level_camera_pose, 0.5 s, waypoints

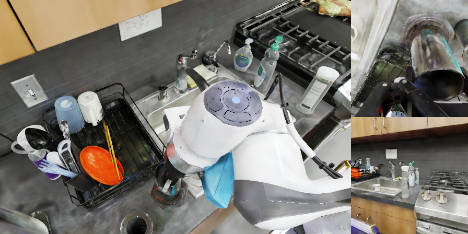R -18 530 241, -26 96 14, -44 2 -90, 64. Camera 875, 0 78 63, 100 0 0
R496633310474596514456502410064

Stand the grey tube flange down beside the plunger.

R498657309472595513457500410024
